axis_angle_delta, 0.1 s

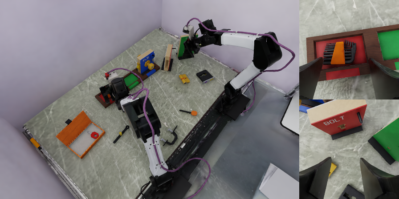R 356 -332 137, 74 22 -64, 22 -97 -7, 57. L 520 121 50, 85 -20 -48, -24 -97 -2, 90. Camera -47 446 939, 36 -41 -84, -75 -67 0

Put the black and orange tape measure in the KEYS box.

right position: 0.0 0.0 0.0; rotation: 0.21 -0.77 0.60 0.1; gripper: 5.6
left position: -0.1 1.0 1.2; rotation: -0.68 0.43 0.60 1.8; gripper: 9.0
